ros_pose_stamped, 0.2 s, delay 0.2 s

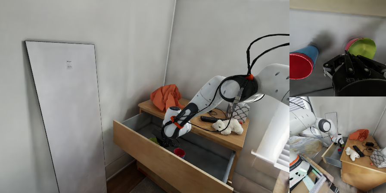R 702 -53 -192, 17 4 -98, 97 19 17, 3. Camera 160 602 504, 71 -61 -35, -63 -78 7
pose: {position: {x: 0.7023, y: -0.0526, z: -0.1922}, orientation: {x: 0.632, y: 0.770, z: 0.068, w: 0.054}}
gripper: {position: 0.0030}

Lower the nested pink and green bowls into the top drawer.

pose: {position: {x: 0.7101, y: -0.0519, z: -0.1998}, orientation: {x: 0.632, y: 0.769, z: 0.076, w: 0.058}}
gripper: {position: 0.0000}
